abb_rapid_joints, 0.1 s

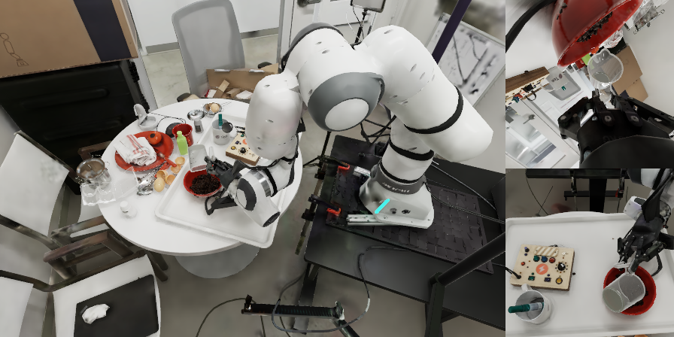R joints 36 51 -10 -125 -120 101 -146, 602 46 161, 87 -50 -3, 43 71 56, 27. Camera 217 620 879, 23 -61 -75, -93 -36 0
MoveAbsJ [36.3,50.9,-10.5,-124.6,-119.6,101.4,-146.1], vmax, fine, tool0;
g_MoveTo 26.7;

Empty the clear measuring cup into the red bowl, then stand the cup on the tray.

MoveAbsJ [37.1,51.8,-11.0,-124.3,-119.8,100.8,-145.8], vmax, fine, tool0;
g_MoveTo 0.1;
